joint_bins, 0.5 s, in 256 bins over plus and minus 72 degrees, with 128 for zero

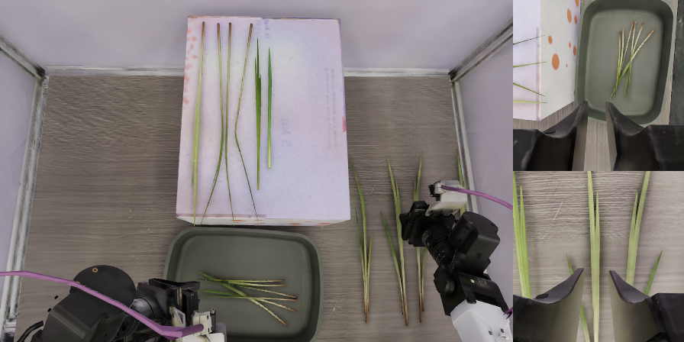R joints -16 85 46 -8 -11 -11, 358 -378 71, 69 1 -72, 0 -100 -1, 26. L joints -34 83 105 -76 30 48, 223 78 328, 14 -70 -70, -99 -3 -16, 17. Camera 298 -5 851, 21 -2 -98, -1 -100 2

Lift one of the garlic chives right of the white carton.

128 133 123 138 128 128 77 128 128 128 128 128 128 50
